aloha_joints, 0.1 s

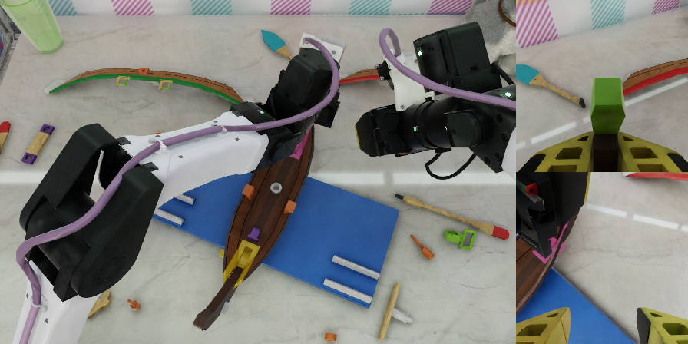R joints 19 88 68 -37 -6 5, 366 -161 161, 47 27 -84, 30 -94 -13, 43. L joints -43 130 94 5 -18 -9, 496 -80 113, 81 -32 -50, -38 -92 -3, 12. Camera 12 2 714, 46 3 -89, 1 -100 -2
[-0.750, 2.276, 1.649, 0.087, -0.315, -0.154, 0.13, 0.339, 1.541, 1.190, -0.653, -0.100, 0.093, 0.46]

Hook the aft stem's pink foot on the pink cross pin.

[-0.734, 2.322, 1.693, 0.089, -0.279, -0.169, 0.00, 0.339, 1.541, 1.190, -0.653, -0.100, 0.093, 0.47]
